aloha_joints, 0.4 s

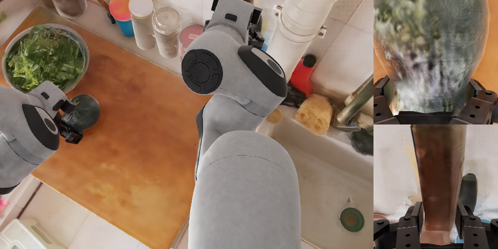R joints -111 -32 122 -113 -32 172 25, 719 -105 281, 75 -21 -63, -25 -97 2, 32. L joints -1 18 -1 -143 -50 170 34, 495 318 50, 21 -14 -97, -55 -84 0, 65. Camera 223 -50 940, 34 5 -94, 14 -99 0
[-0.023, 0.313, -0.014, -2.491, -0.866, 2.970, 0.600, 0.76, -1.930, -0.565, 2.129, -1.975, -0.557, 3.005, 0.439, 0.37]

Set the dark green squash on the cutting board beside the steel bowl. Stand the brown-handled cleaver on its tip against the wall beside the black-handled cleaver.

[-0.026, 0.313, -0.012, -2.491, -0.866, 2.970, 0.600, 0.30, -2.002, -0.586, 2.202, -1.956, -0.525, 3.014, 0.414, 0.00]
